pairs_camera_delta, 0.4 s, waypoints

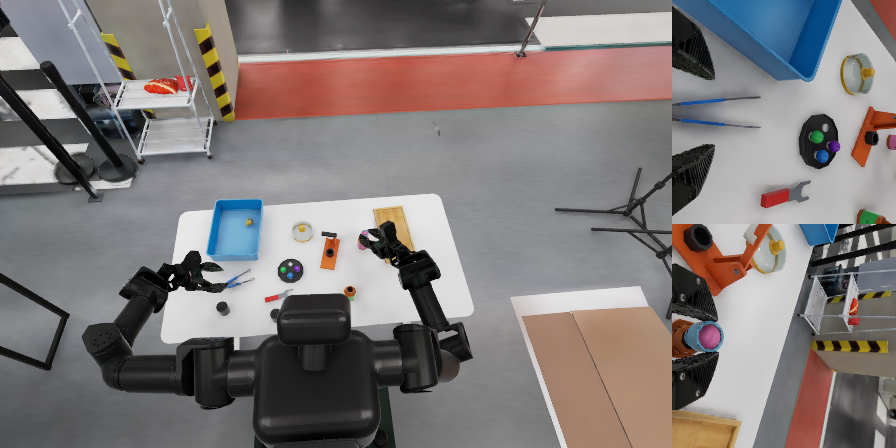R 118 39 1513, -48 -34 80, 83 -46 31, 29. L -426 206 1445, 62 11 78, 47 75 -48, 61. Camera 1405, 1 -54 -84

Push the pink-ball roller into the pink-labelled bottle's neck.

R: position x=+0 y=-2 z=+4 rotation rx=+0.2 ry=+0.0 rz=+0.4 grip=-29 | L: position x=+0 y=+0 z=+0 grip=+1
